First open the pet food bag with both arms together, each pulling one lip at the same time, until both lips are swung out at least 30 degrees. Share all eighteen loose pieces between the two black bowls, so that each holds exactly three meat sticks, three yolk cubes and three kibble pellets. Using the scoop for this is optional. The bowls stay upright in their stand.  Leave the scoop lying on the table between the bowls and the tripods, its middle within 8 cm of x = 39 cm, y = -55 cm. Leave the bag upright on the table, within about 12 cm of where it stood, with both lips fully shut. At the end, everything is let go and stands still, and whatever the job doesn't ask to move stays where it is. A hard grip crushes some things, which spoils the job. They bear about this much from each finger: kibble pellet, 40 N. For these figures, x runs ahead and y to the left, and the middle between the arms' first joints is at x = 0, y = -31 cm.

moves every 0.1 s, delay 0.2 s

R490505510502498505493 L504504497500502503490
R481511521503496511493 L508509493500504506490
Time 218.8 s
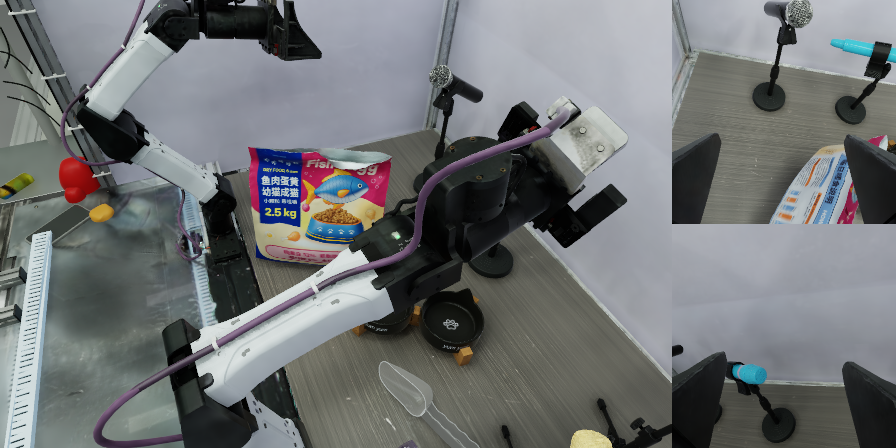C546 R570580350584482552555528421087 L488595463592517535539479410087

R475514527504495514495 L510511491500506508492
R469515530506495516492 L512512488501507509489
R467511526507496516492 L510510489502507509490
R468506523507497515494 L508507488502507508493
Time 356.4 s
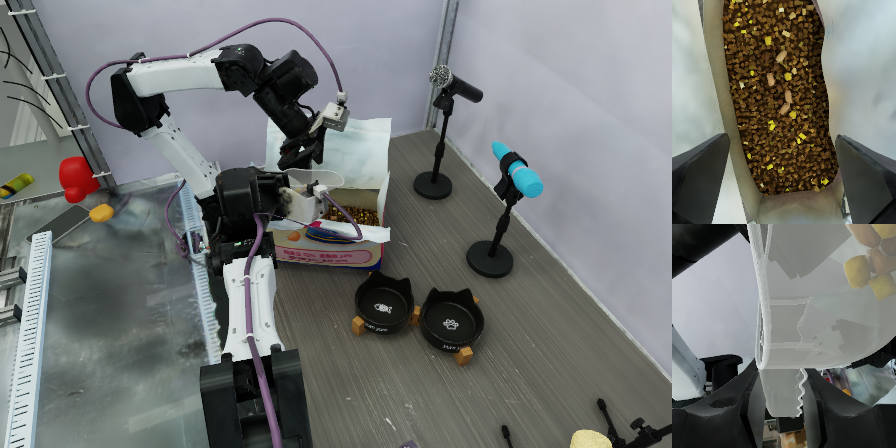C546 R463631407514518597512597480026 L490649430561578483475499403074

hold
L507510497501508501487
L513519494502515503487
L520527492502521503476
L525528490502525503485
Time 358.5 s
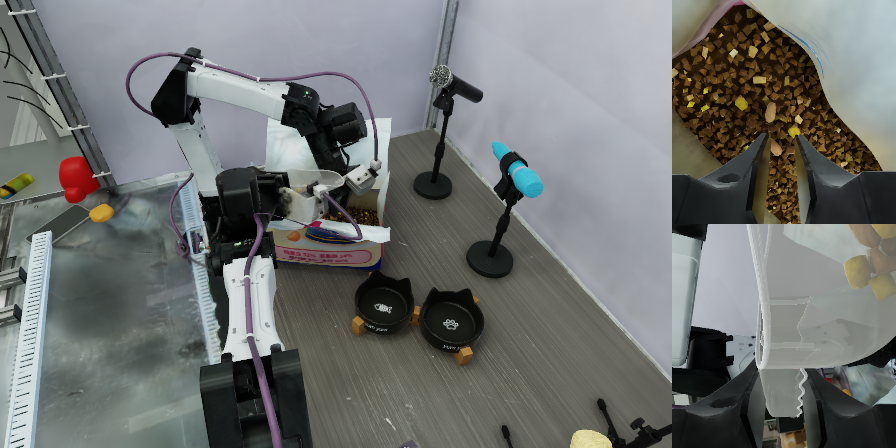C546 R463631407514518597512597480026 L502675425536585462429499429016

L504501498497502499500
L503501498498502499500
L503501498498502500500
L503501498498502500500
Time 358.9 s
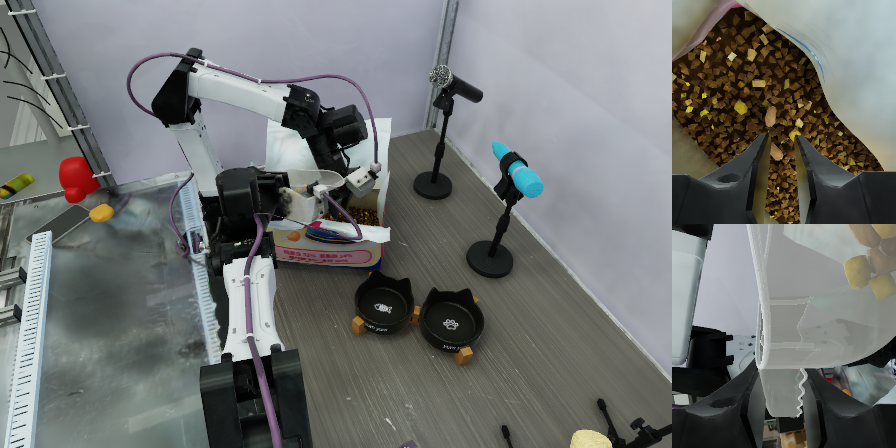C546 R463631407514518597512597480026 L503676425536585462429499430016

L502501498
L502500499
L502498499
L501498499
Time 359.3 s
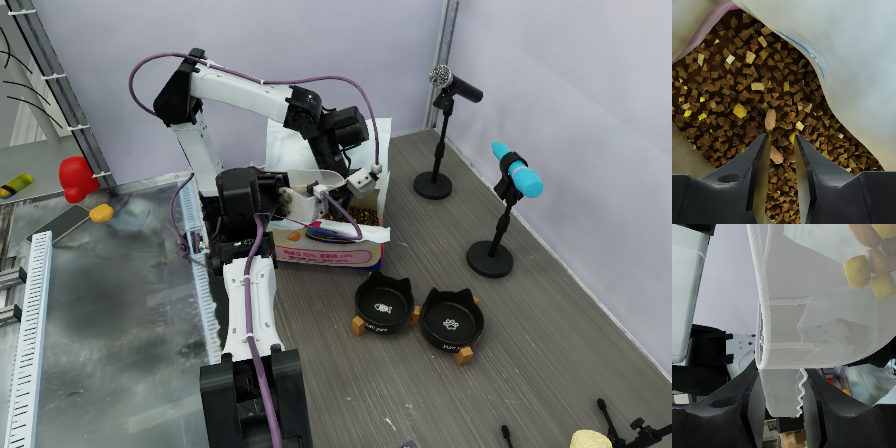C546 R463631407514518597512597480026 L503677425535585460428498431016

hold
hold
L496480502500498499500
L492461503500497499500
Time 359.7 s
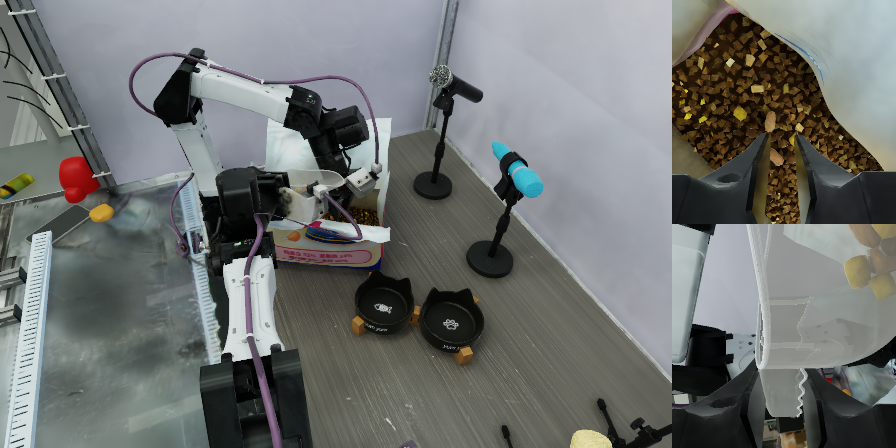C546 R463631407514518597512597480026 L503676424535584459427497431016

L488454505499489498516
L484453507498482496516
L476462510498475497527
L474468512498471499516
L474472513498469500525
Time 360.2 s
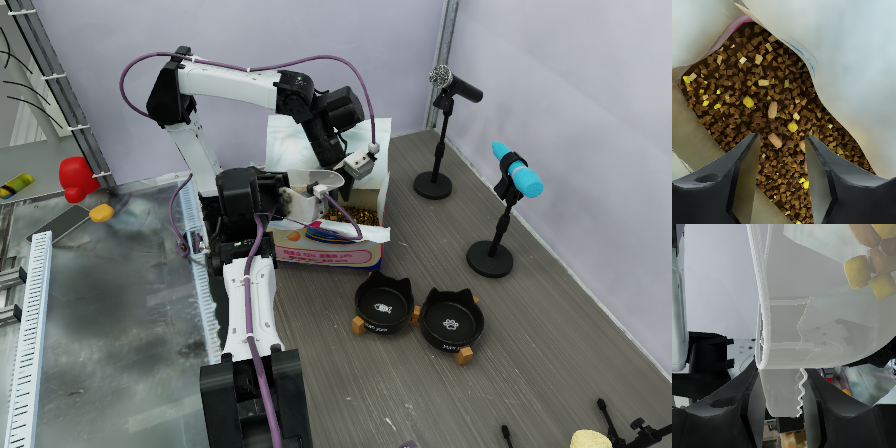C546 R463631407514518597512597480026 L502665425542581460432500427033

L473474514498468501515
L473474513498468501525
L473472514498467500515
L481477511499475499511
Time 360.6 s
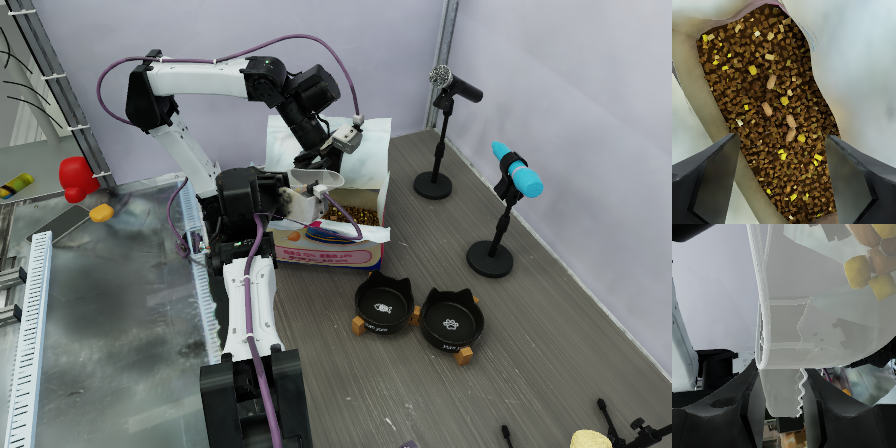C546 R463631407514518597512597480026 L496656428554579470452499412062

L488484509500482499500
L494493508501488500500
L497496506501492501500
L498496505501494500500
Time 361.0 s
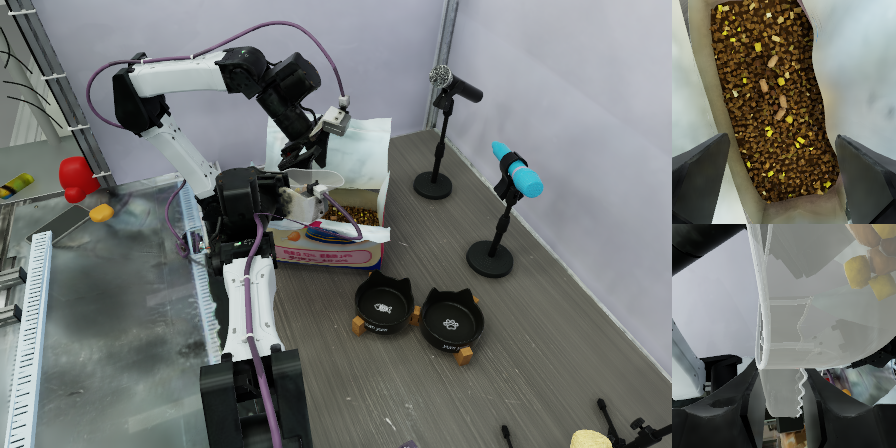C546 R463631407514518597512597480026 L490650429559578478469498405075

L498495504501495500500
L499495503501496499500
L500496502501497499500
L500498501
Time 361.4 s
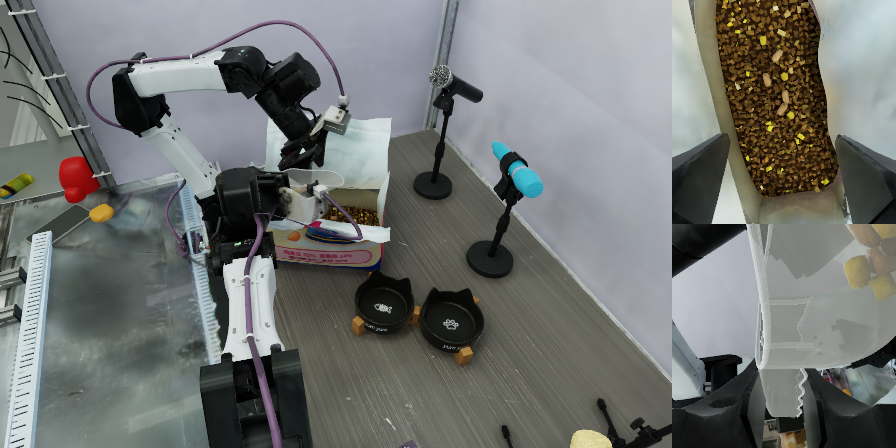C546 R463631407514518597512597480026 L490650430559578482473498404075

hold
hold
hold
hold
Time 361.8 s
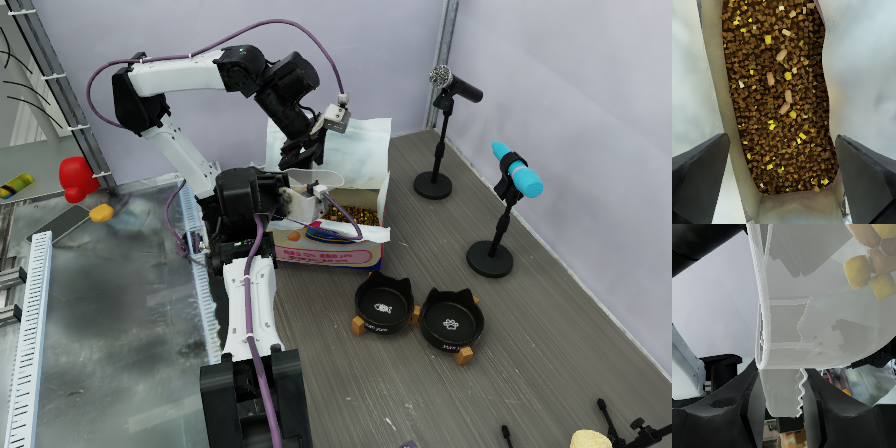C546 R463631407514518597512597480026 L490650430560578484476499403075

hold
hold
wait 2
L507509497501508501487
L513518494501515502487
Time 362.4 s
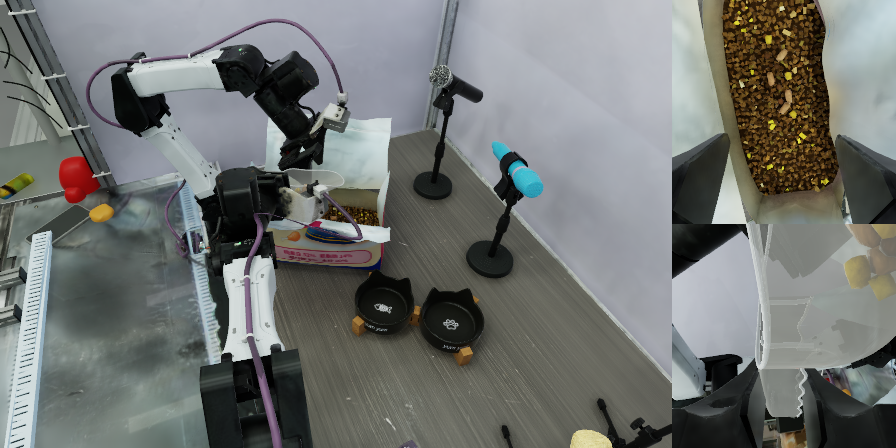C546 R463631407514518597512597480026 L490649430560578484476499403075

L519527492502522503476
L524534490502526504485
L524539490502528505476
L524538489502529504486
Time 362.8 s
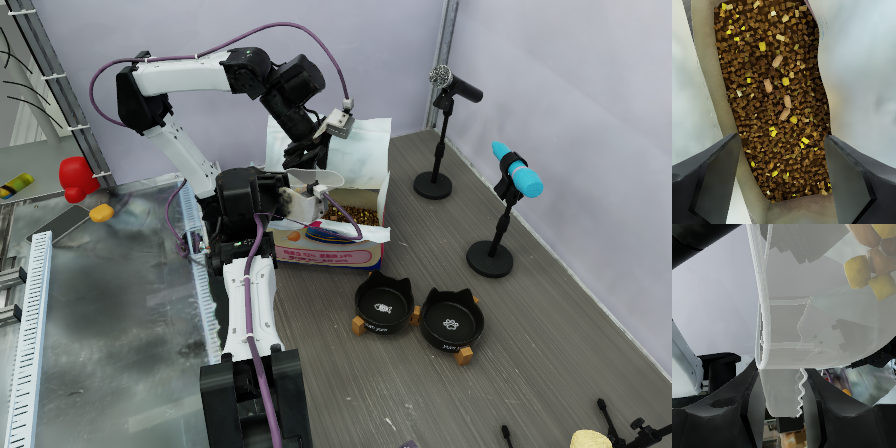C546 R463631407514518597512597480026 L492652429557580479465499406054

L523537489501529503477
L520535490501528502486
L514528492500522501490
L509525494499517500493
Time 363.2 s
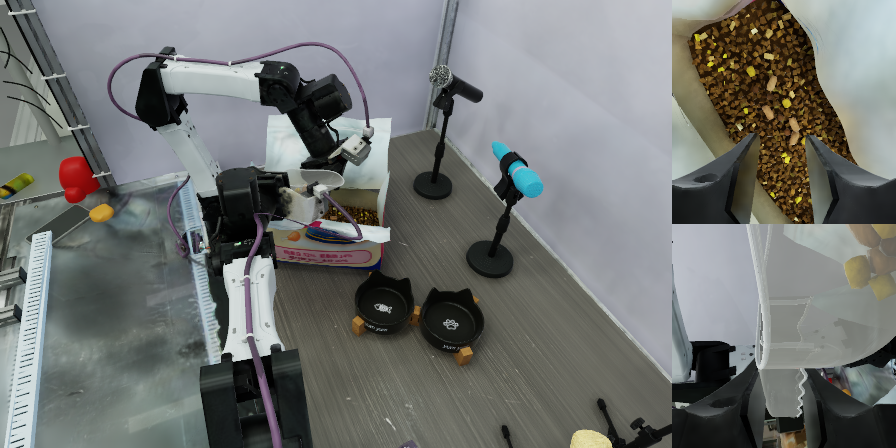C546 R463631407514518597512597480026 L499662427545583468444499417027

L505524496499512500494
L503525497498509501495
L502525498498507502500
L501523498498505502500
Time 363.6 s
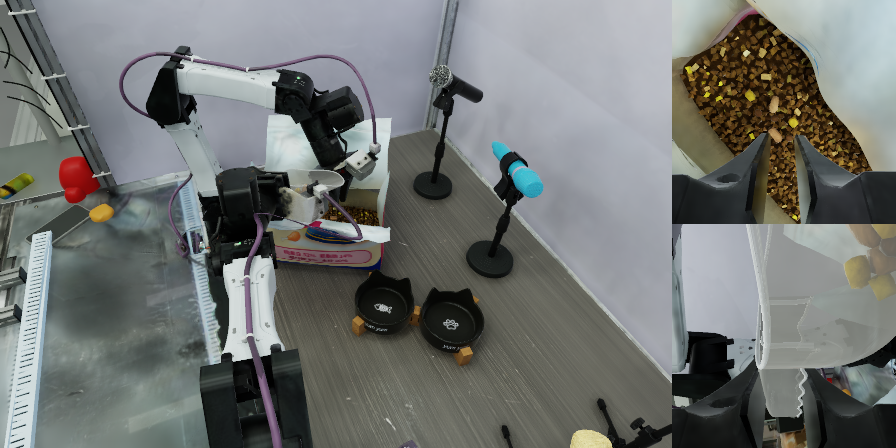C546 R463631407514518597512597480026 L503667425541584463433500426017

L501521499498505502500
L500521499498504502500
L500521499498504503500
L499521499498504503500
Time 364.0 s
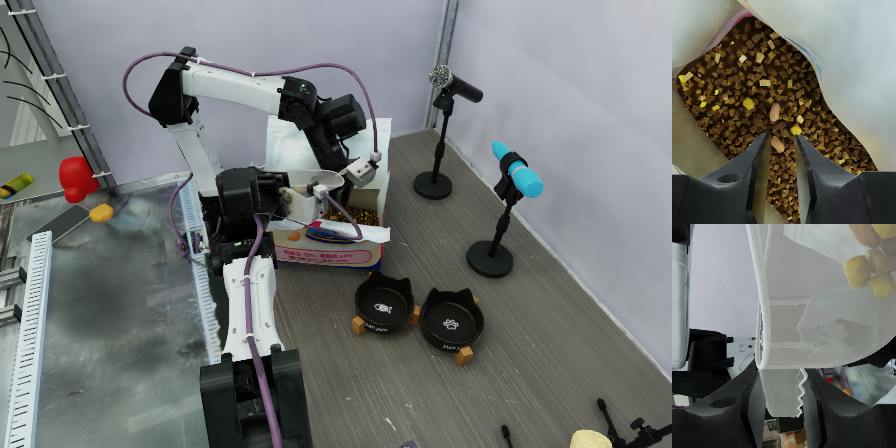C546 R463631407514518597512597480026 L504671425539584462430501429016

L499518499498504503500
L498515499498503503500
L497513500498503502500
L497512500498502503500
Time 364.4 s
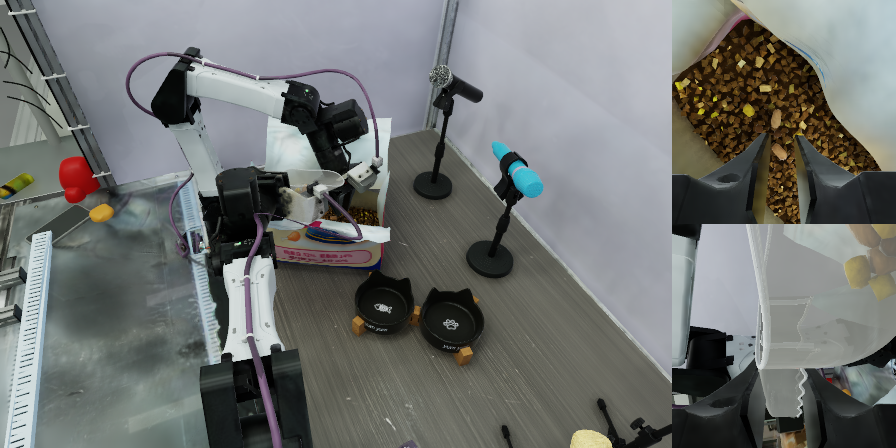C546 R463631407514518597512597480026 L504673425539584462429501430016

L496512500498502503500
L496512500498502503500
L496511500498502503500
L498508499
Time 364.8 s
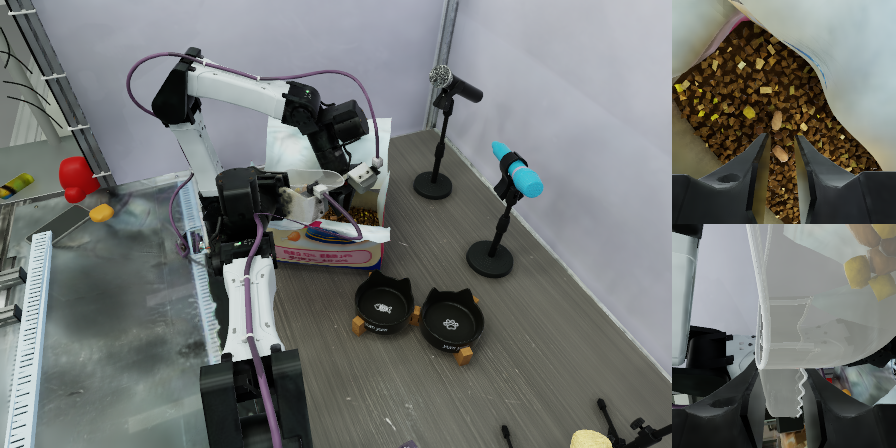C546 R463631407514518597512597480026 L504674425538584461428500430016

L500503499
hold
hold
hold
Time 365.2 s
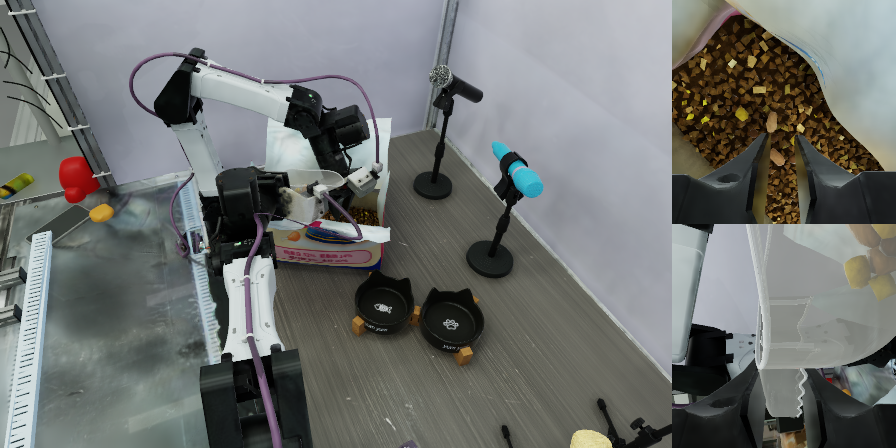C546 R463631407514518597512597480026 L504676424536584459427497431016

hold
L495481502500498500500
L490462504500496500500
L486455506499489498516
L485451507499481496516
L478457509498475496527
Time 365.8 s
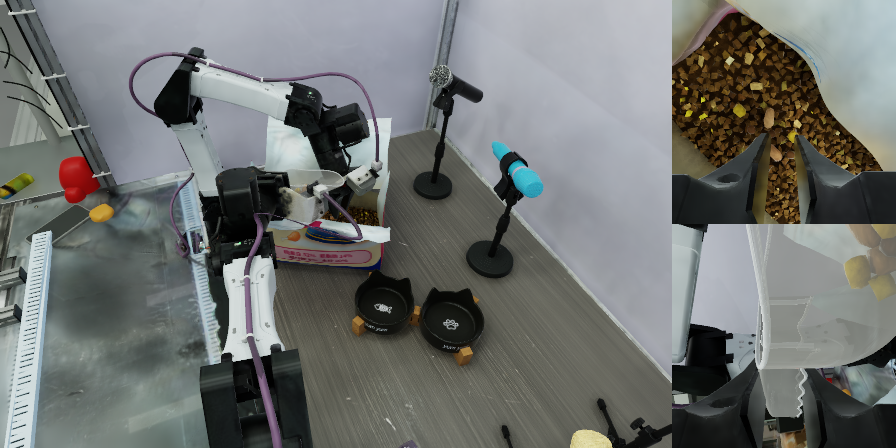C546 R463631407514518597512597480026 L503673425535584459427497431018

L477463511498471498516
L477466512498469498525
L476468512498468499515
L475467512498468498525
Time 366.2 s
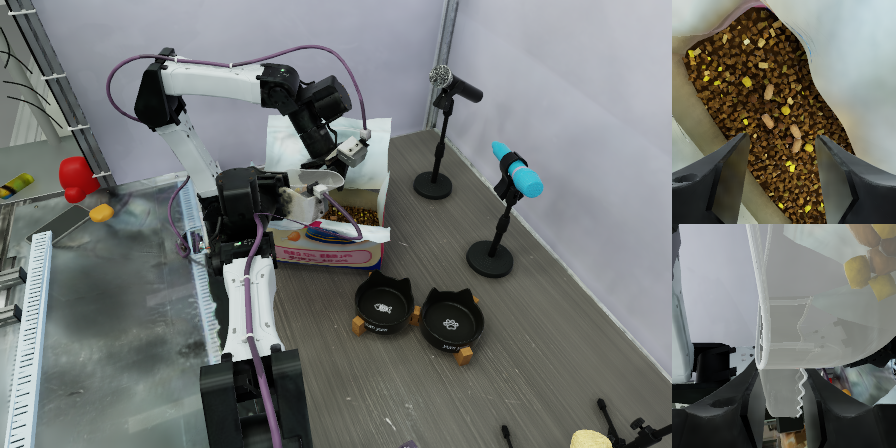C546 R463631407514518597512597480026 L498661427548580464441499419048

L475466513498468498515
L483473511499475498511
L491480509500482499500
L496490507501488500500
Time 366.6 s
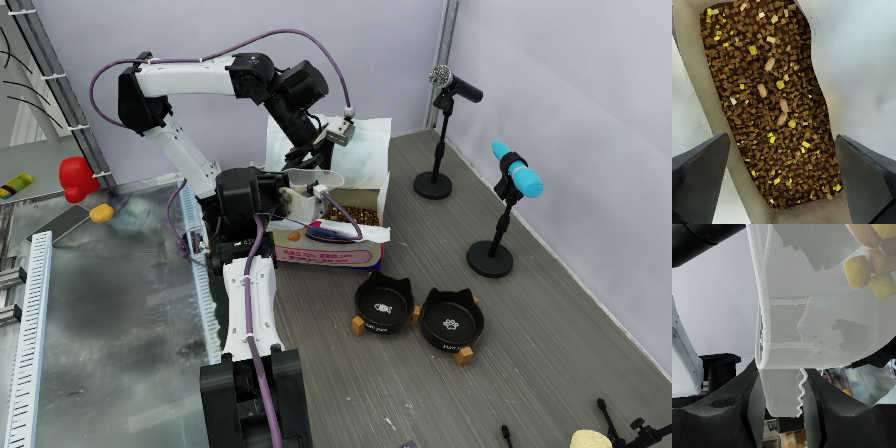C546 R463631407514518597512597480026 L491653428557578476463498407074

L498493506501492500500
L499492504501494499500
L500491503501495498500
L500492503501497498500
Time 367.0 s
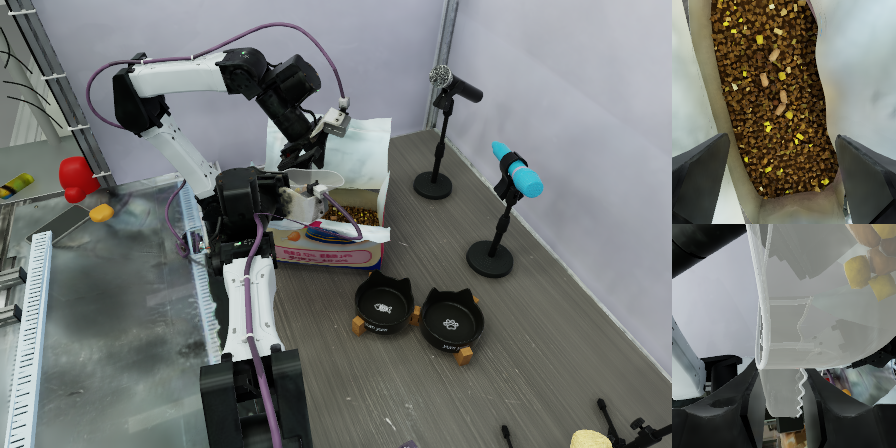C546 R463631407514518597512597480026 L490651429558579480471497404075

L501494502
L500497502
L500498501
hold
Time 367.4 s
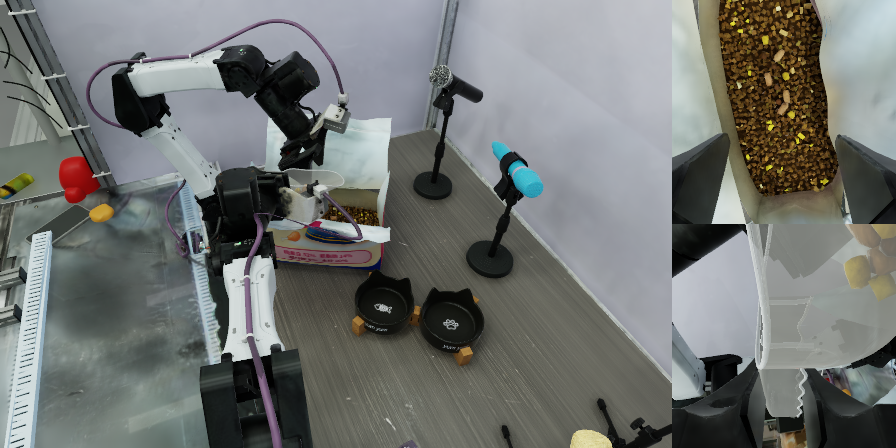C546 R463631407514518597512597480026 L490650430560578483474498403075

hold
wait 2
L506508497501507501487
L513518494502515502487
L519527492503521503476
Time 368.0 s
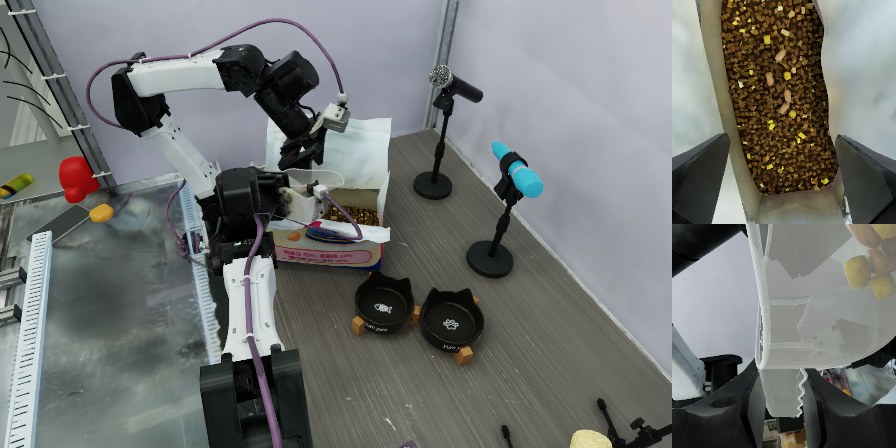C546 R463631407514518597512597480026 L490649430560578483475498403073

L524534489502526504485
L524538488502528504476
L524537487501529503486
L523536487501530502477
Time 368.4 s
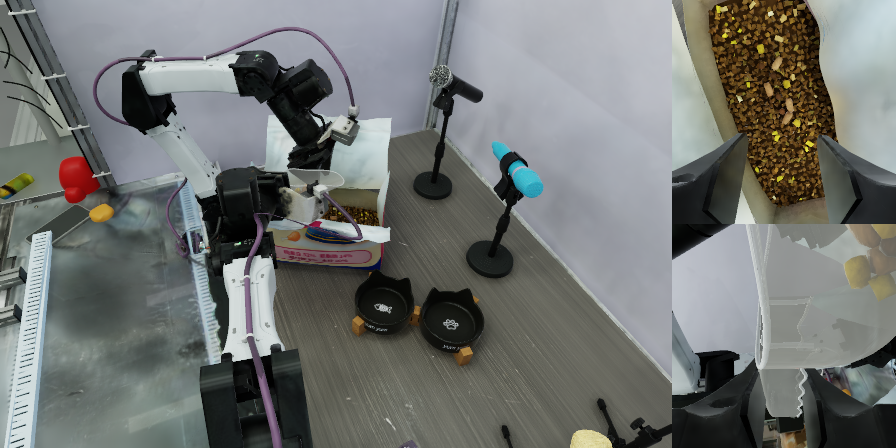C546 R463631407514518597512597480026 L494655429554581477461499408047

L521534488501529502486
L515528490500524501490
L509526492499518500493
L506522493498513499494
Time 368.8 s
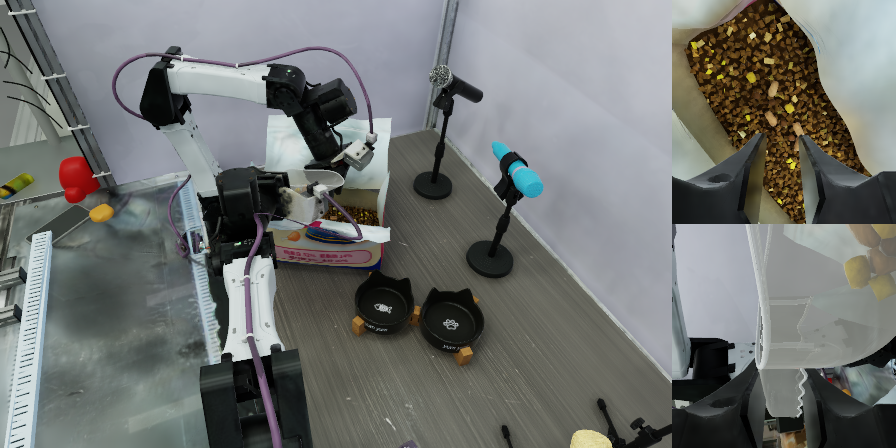C546 R463631407514518597512597480026 L501664427543584467440499420022

L504523495498510500495
L503524495498508501500
L502523496498506502500
L501521496498505502500
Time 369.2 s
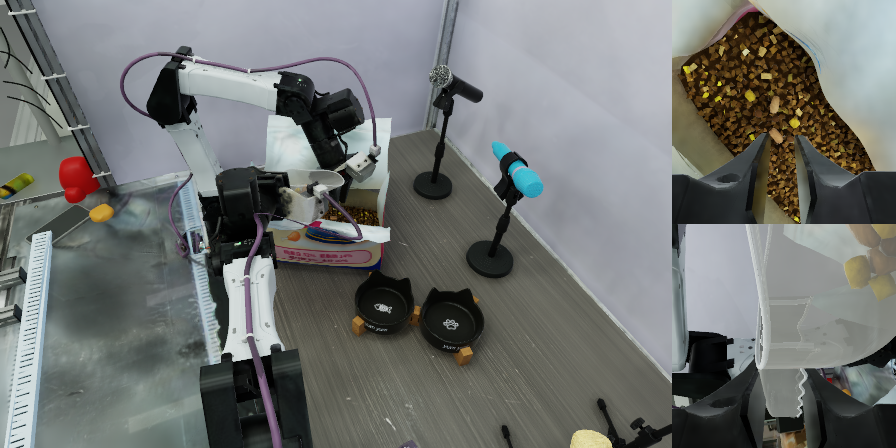C546 R463631407514518597512597480026 L503668425540584463432500427017

L501520496498505502500
L500521496498505502500
L499520496498505502500
L498518497498505502500
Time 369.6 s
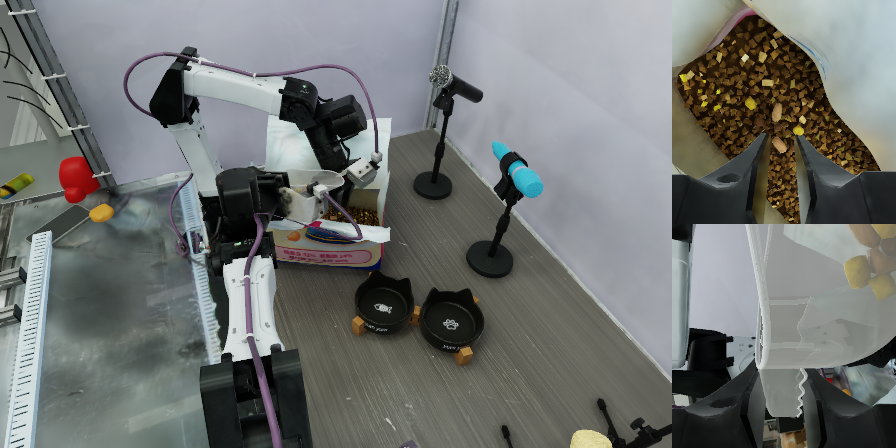C546 R463631407514518597512597480026 L504671425539584463431500428016

L498514497498504502500
L498513497498504502500
L497513497498504503500
L496513497498504503500
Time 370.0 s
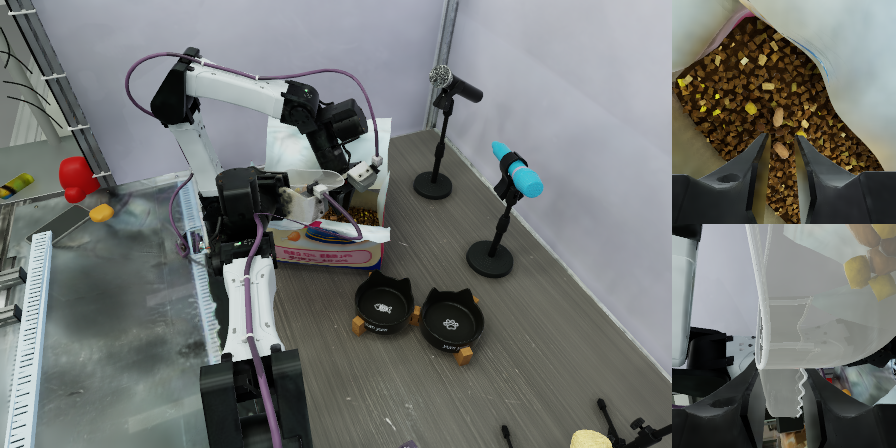C546 R463631407514518597512597480026 L504673425539584462430501429016

L496511497498503503500
L498506498
L500501499
hold
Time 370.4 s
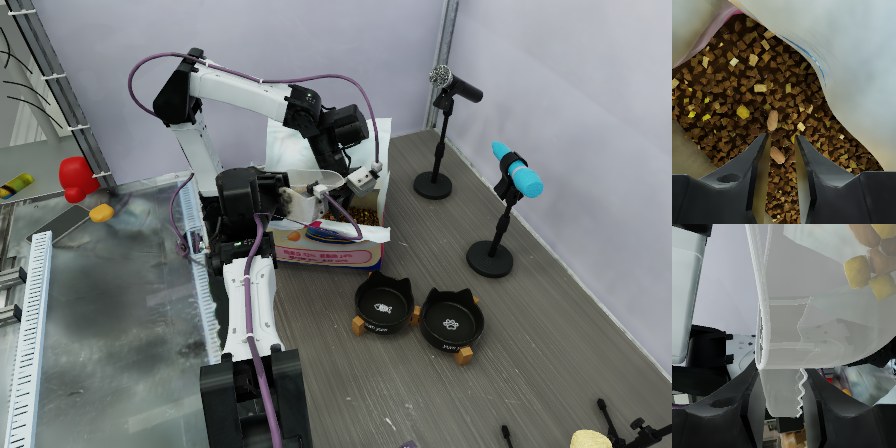C546 R463631407514518597512597480026 L504676425536584460428498431016

hold
hold
hold
L503507500
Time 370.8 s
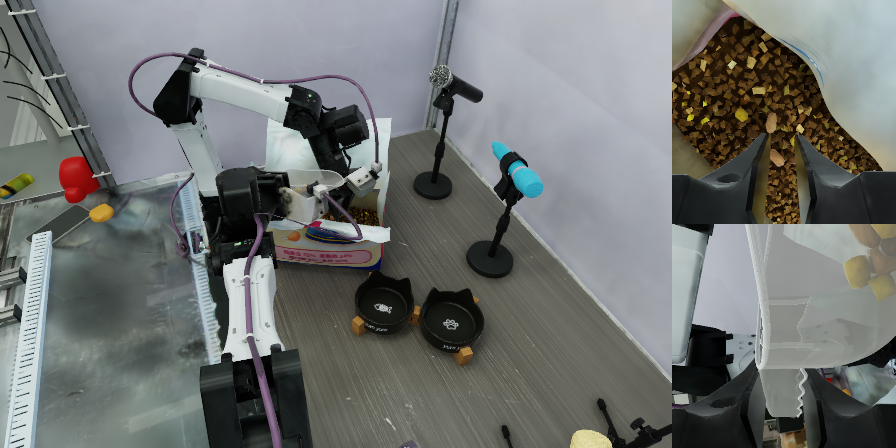C546 R463631407514518597512597480026 L504676424536584459427498432016

L506512501
L509515501
L509514501
L508509501
L505507500
L503507500
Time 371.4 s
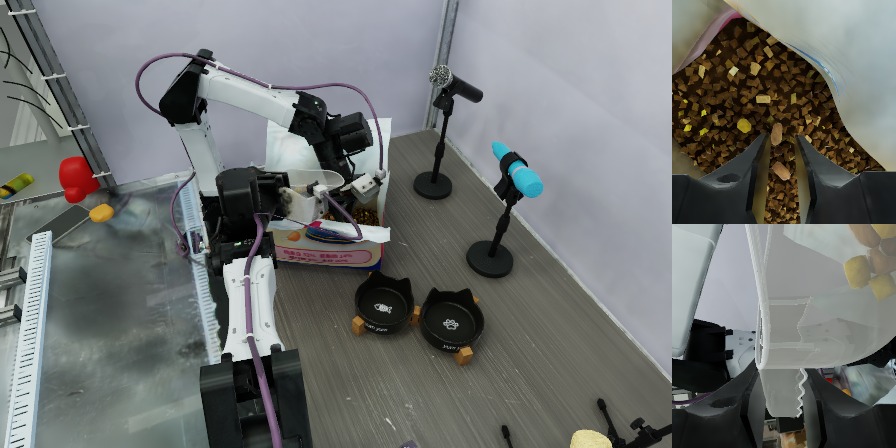C546 R463631407514518597512597480026 L506680424535584459427497431016

L502507500
L501507500
L501505500
L501504500
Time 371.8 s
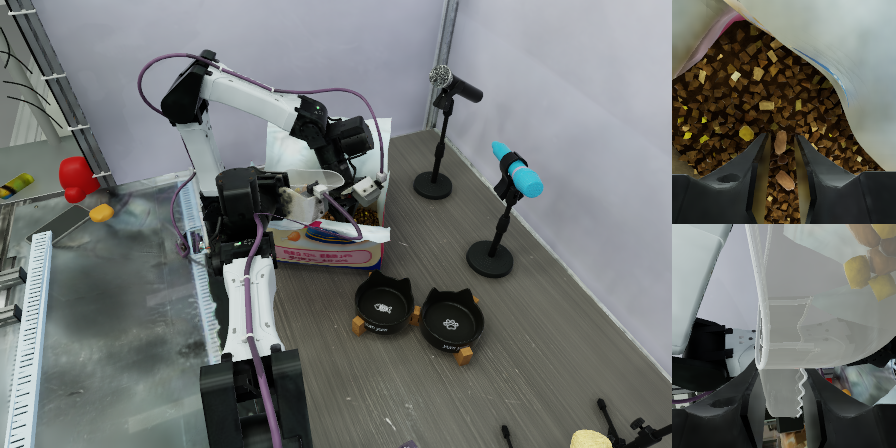C546 R463631407514518597512597480026 L506683425535584459427497431016

L501503500
L501503500
L500503500
L500503500
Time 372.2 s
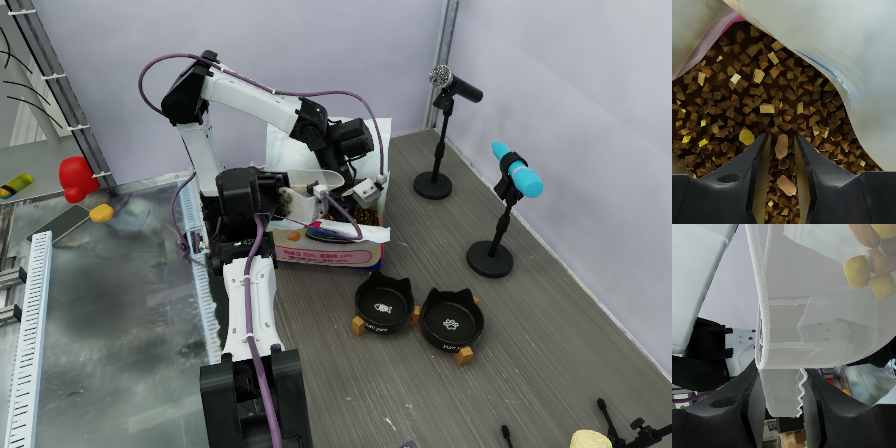C546 R463631407514518597512597480026 L507684424536584459427498431016

L499502500
L499502500
L499502501
L499502501
